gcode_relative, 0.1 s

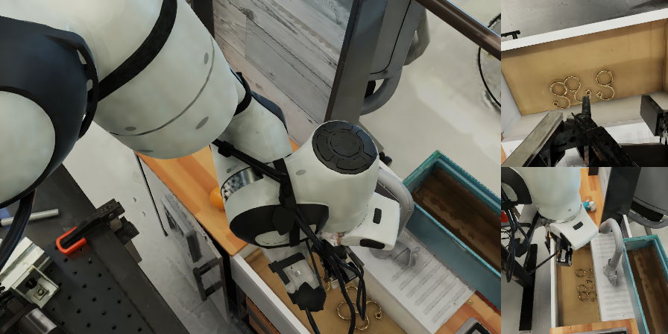R 571 -91 202, 1 -4 -100, 12 99 -4, 54. Camera 306 -251 1033, 30 38 -87, 79 -61 0

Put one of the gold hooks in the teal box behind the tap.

G91 G1 X3.5 Y-0.8 Z-14.3 A0.0 B0.3 C-0.3 S53.8
